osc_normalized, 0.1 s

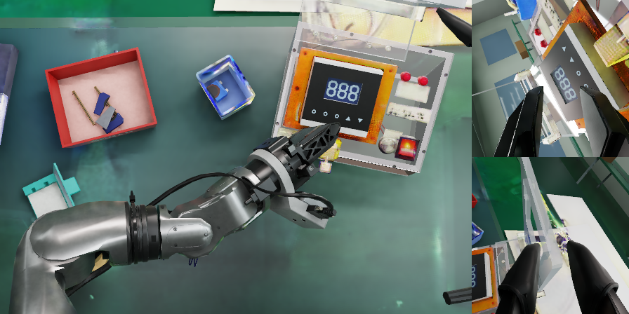R 388 -221 353, 61 72 -33, 76 -42 50, 22. L 309 -136 147, 59 -74 -33, 7 45 -89, 28. Camera 169 -15 859, 15 -2 -99, -1 -100 1

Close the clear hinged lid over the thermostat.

[0.000, 0.000, 0.000, 0.000, 0.000, 0.000, 0.49, -0.001, 0.001, -0.003, 0.011, 0.004, -0.005, 0.31]
